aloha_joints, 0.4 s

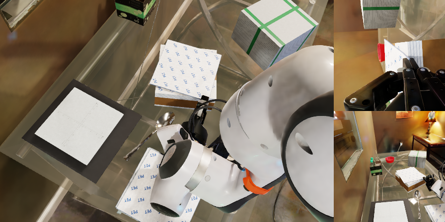R joints -14 29 31 -149 -142 98 76, 542 40 85, 90 -37 -23, -22 9 -97, 4. Camera 151 201 801, 45 -6 -89, -3 -100 6
[-0.238, 0.514, 0.541, -2.606, -2.477, 1.710, 1.331, 0.04]

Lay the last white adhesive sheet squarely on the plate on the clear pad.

[-0.282, 0.387, 0.588, -2.642, -2.439, 1.811, 1.311, 0.00]
